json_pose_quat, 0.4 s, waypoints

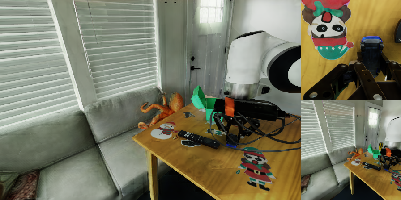R 476 49 22, 0 0 -100, 97 25 0, 30. Camera 354 536 374, 68 -62 -38, -70 -71 -9
{"arm": {"position": [0.476, 0.049, 0.022], "rotation": [0.000, 0.613, 0.790, -0.003], "gripper": 0.030}}

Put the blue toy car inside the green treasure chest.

{"arm": {"position": [0.508, 0.012, 0.079], "rotation": [0.002, 0.595, 0.804, -0.001], "gripper": 0.000}}
